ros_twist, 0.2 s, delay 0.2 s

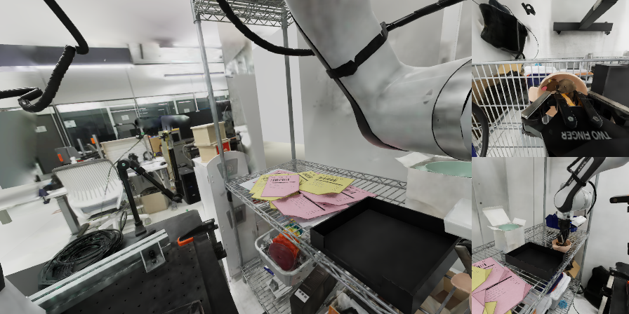R 644 -256 45, -1 -1 -100, -5 100 -1, 29. Camera 308 -266 342, 32 92 -23, 92 -36 -16

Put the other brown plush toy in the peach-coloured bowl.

twist: {linear: {x: 0.000, y: 0.000, z: 0.002}, angular: {x: 0.00, y: 0.00, z: 0.00}}
gripper: {position: 0.000}
